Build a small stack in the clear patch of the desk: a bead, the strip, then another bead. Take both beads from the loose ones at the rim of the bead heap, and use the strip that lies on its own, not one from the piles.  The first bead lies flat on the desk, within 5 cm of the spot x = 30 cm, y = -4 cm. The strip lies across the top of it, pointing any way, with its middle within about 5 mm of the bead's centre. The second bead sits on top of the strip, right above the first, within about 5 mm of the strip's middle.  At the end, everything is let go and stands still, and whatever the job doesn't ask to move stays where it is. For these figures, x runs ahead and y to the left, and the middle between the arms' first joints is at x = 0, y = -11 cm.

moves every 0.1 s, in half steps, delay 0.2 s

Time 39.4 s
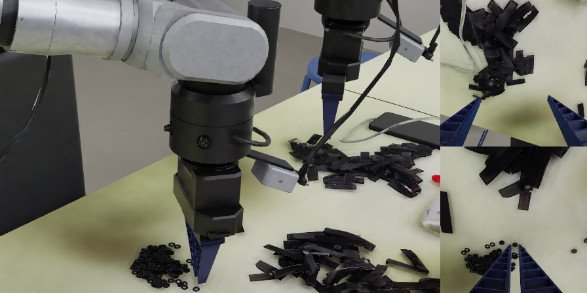C526 R493628425500600500530500405013e439534409 L539607490500600500479500402102e534521552

hold
hold
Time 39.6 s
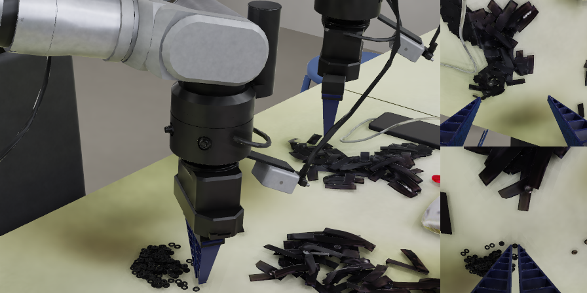C526 R493628425500600500530500405007e439534409 L539607490500600500479500402102e534521552

hold
hold
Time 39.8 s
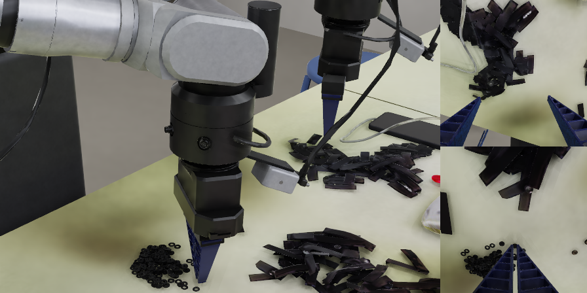C526 R493628425500600500530500405007e439534408 L539607490500600500479500402102e534521552

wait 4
R497492500
R497484500
R505472514
R516462529501504499500
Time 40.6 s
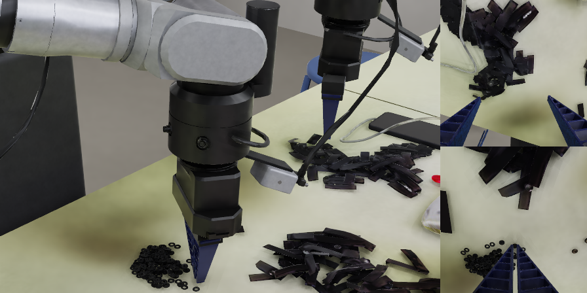C526 R492627425499600500530500405007e439534408 L539607490500600500479500402102e534521552

R521470546
R522484553500504500500
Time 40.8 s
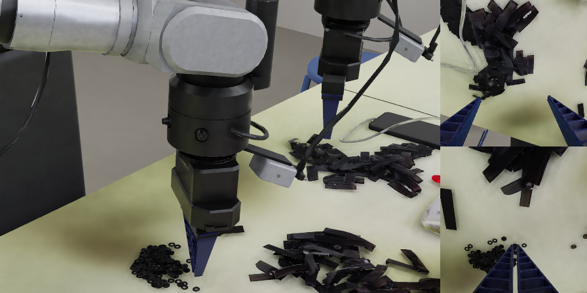C526 R492624427499600500529500404007e439533408 L539607490500600500479500402102e534521552

R520494555500504500500
R519498548499506499500
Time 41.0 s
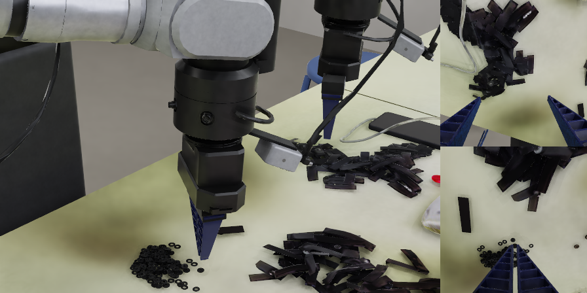C526 R494622433499600501527501404007e442533410 L539607490500600500479500402102e534521552

R519500545
R518502546500504500500
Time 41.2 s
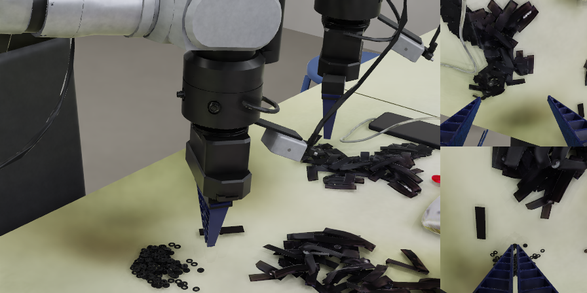C526 R496623438500600500525500403007e444533414 L539607490500600500479500402102e534521552

R514502533
R510502520499504499500
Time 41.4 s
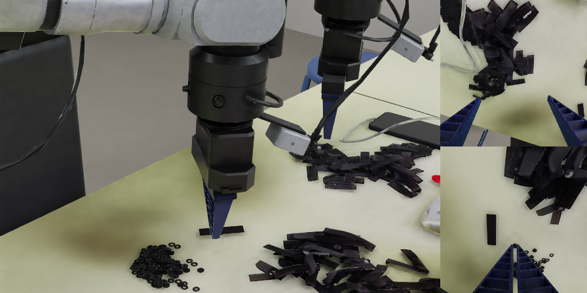C526 R498623444499600501523501403007e446534418 L539607490500600500479500402102e534521552

R508498509
R505498506
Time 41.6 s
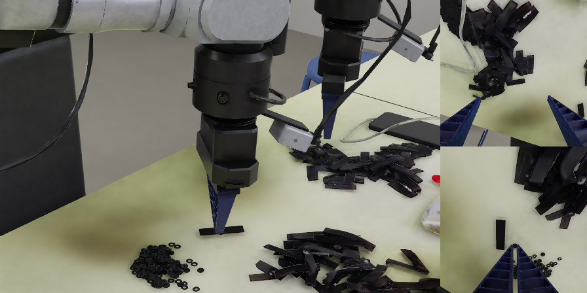C526 R498624445500600500522500402007e447534419 L539607490500600500479500402102e534521552

R504496502
R504496502
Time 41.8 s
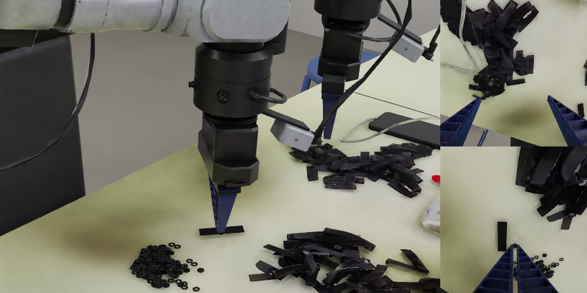C526 R498624446500600500522500402007e447534419 L539607490500600500479500402102e534521552

R506496500
R504496499
R503498500
hold
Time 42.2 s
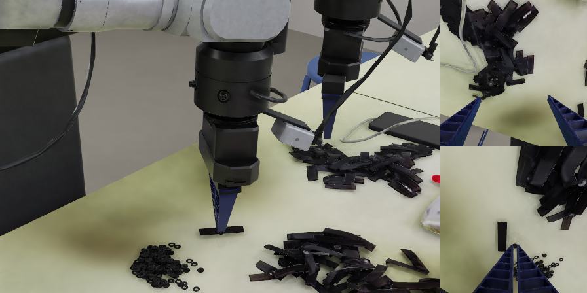C526 R499623446500600500522500402007e447534419 L539607490500600500479500402102e534521552

hold
R500500511
R499500523
R499506528
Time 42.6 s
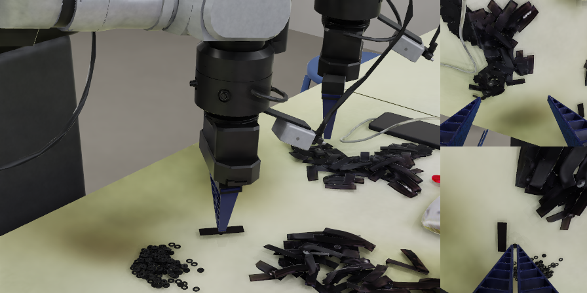C526 R499623446500600500522500402007e448534420 L539607490500600500479500402102e534521552

R496510525
R497514514
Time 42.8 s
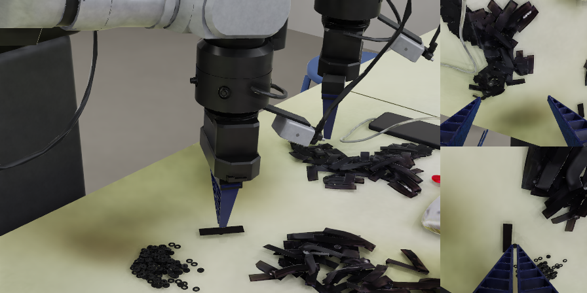C526 R499624450501600500522500402007e448535422 L539607490500600500479500402102e534521552

R497516506
R497512500e507492502
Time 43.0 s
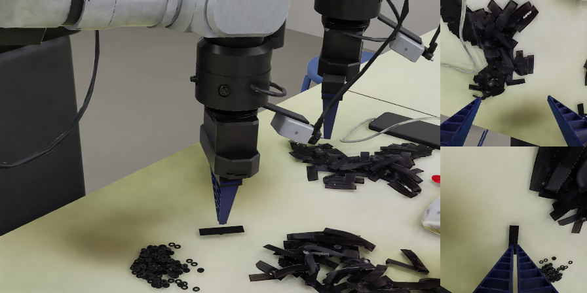C526 R499624451501600500522500402007e448535422 L539607490500600500479500402102e534521552

R497510500e508490500
R500504494
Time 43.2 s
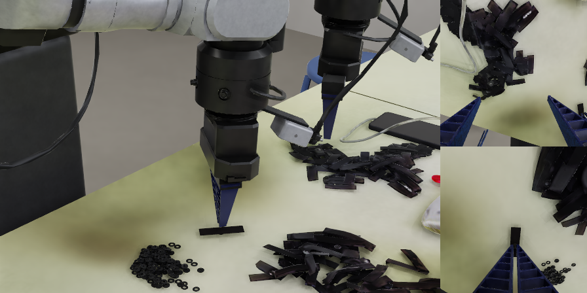C526 R499626452500600500522500402007e449535423 L539607490500600500479500402102e534521552

R497502494
hold
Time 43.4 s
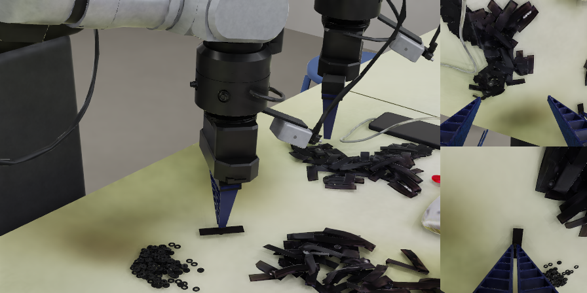C526 R499626451500600500522500403007e449534423 L539607490500600500479500402102e534521552

hold
hold
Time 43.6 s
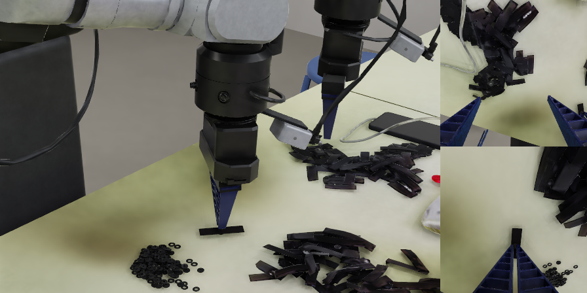C526 R499626451500600500522500402007e449534423 L539607490500600500479500402102e534521552

hold
hold
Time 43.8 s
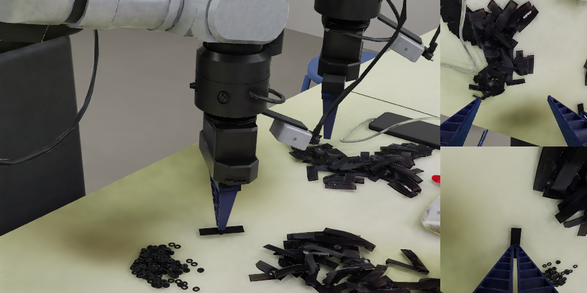C526 R499626451500600500522500402007e449534423 L539607490500600500479500402102e534521552

R500500500501500501509
R500500500501500501509
R503500500500500500506
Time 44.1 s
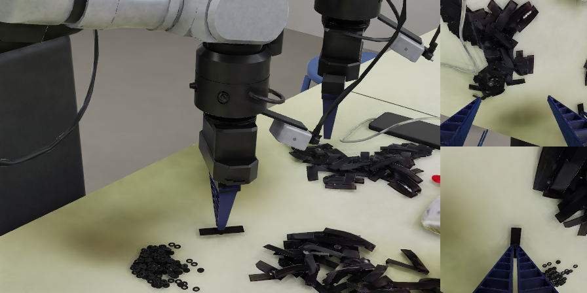C526 R498626451500600500522500402009e449534423 L539607490500600500479500402102e534521552

hold
hold
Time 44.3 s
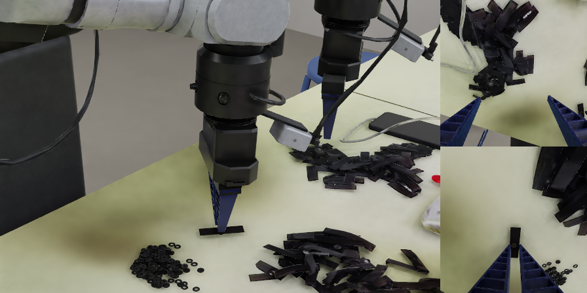C526 R498626451500600500522500402015e449534423 L539607490500600500479500402102e534521552

hold
R500490500
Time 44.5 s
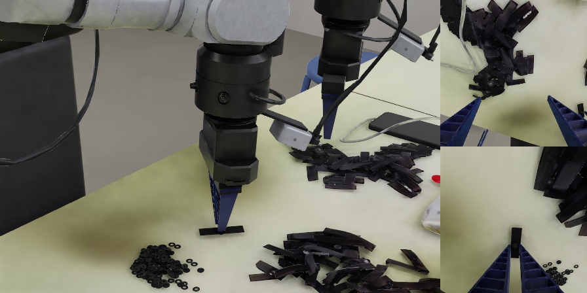C526 R499626451500600500522500402015e449534423 L539607490500600500479500402102e534521552

R500478500
R499460499500500500540
R499450499500500500540
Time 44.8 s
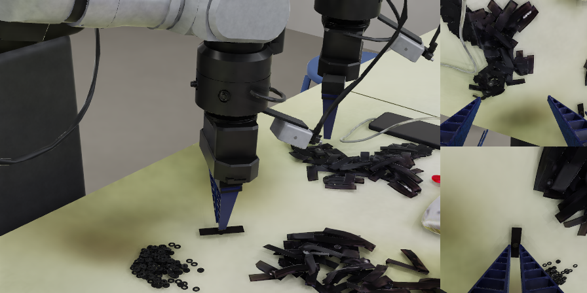C526 R499624451500600500522500402015e449533422 L539607490500600500479500402102e534521552

R494446497500500500540
R489448494500500500540
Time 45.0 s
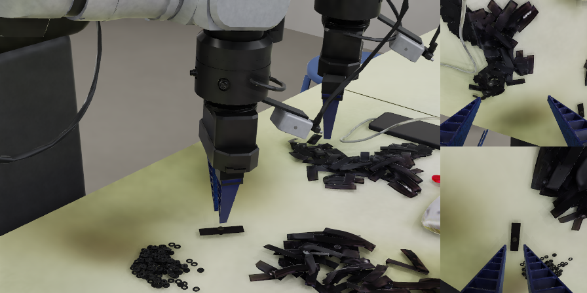C526 R499619451500600500522500402048e450531420 L539607490500600500479500402102e534521552

R481464488500498500540
R474478483500498500528
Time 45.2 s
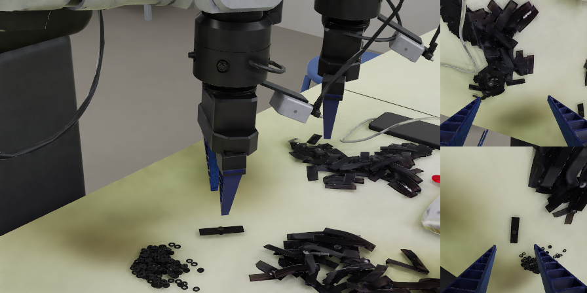C526 R498614450500600500522500402075e449529417 L539607490500600500479500402102e534521552

R479490489500500500512
R490498498
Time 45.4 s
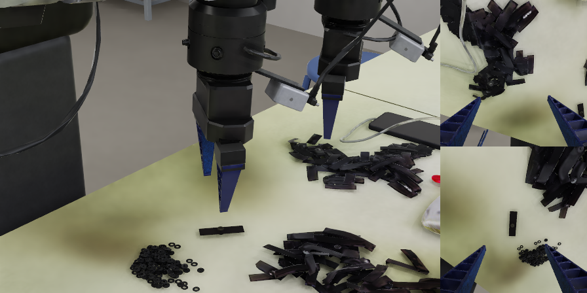C526 R496612448500600500523499403100e448528414 L539607490500600500479500402102e534521552

R497502503e504492499
Re504492499
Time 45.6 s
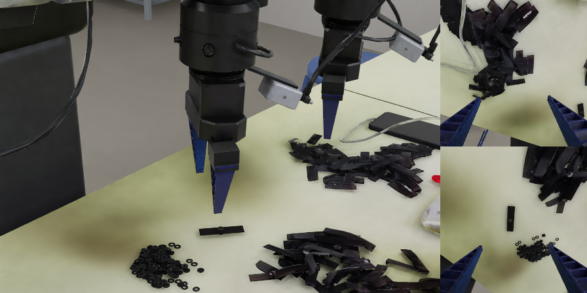C526 R495611448501600500523500403102e447528413 L539607490500600500479500402102e534521552

R499500496
R497500497
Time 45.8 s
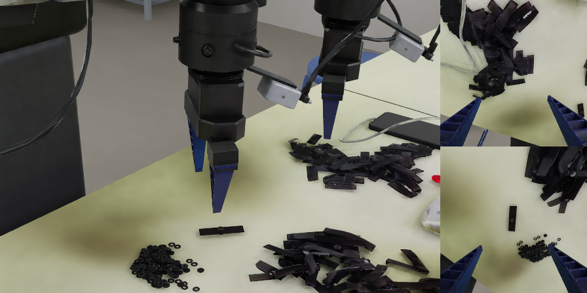C526 R495611449501600500523500403102e447528413 L539607490500600500479500402102e534521552

hold
hold
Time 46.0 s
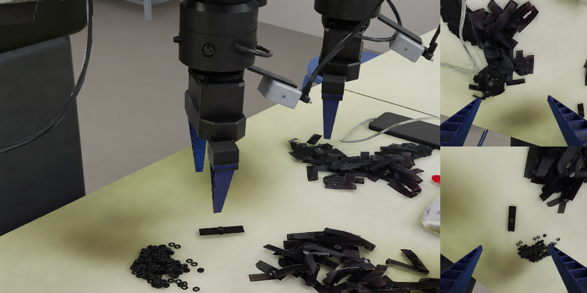C526 R494611448500600500523500403102e447527413 L539607490500600500479500402102e534521552

hold
hold
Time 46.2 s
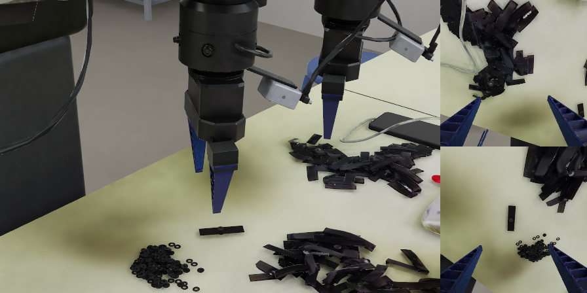C526 R494611448500600500522500403102e447527413 L539607490500600500479500402102e534521552

hold
hold
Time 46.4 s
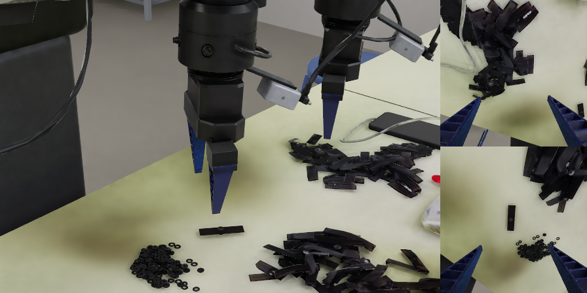C526 R494611448500600500522500403102e447527413 L539607490500600500479500402102e534521552

hold
hold
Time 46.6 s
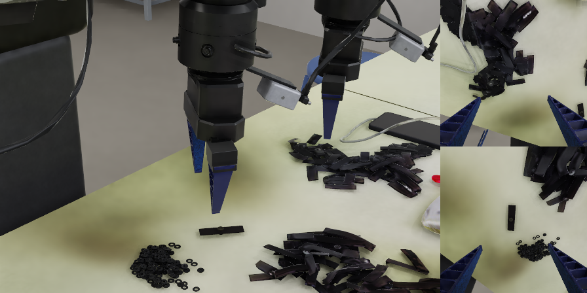C526 R494611448500600500522500403102e447527413 L539607490500600500479500402102e534521552

hold
hold
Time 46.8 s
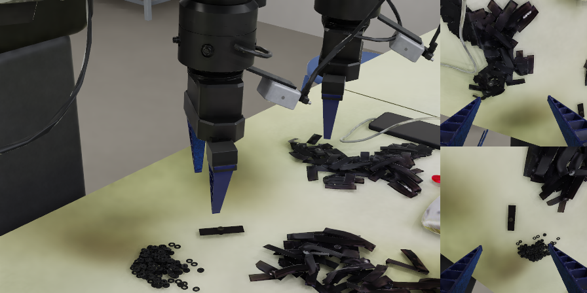C526 R494611448500600500522500403102e447527413 L539607490500600500479500402102e534521552

hold
hold
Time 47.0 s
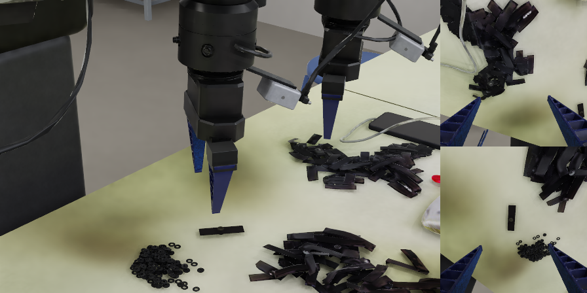C526 R494611448500600500522500403102e447527413 L539607490500600500479500402102e534521552

hold
hold
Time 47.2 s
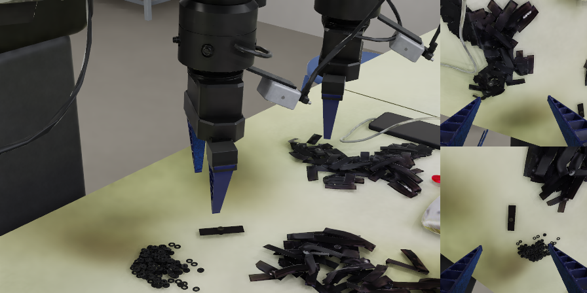C526 R494611448500600500522500403102e447527413 L539607490500600500479500402102e534521552

done
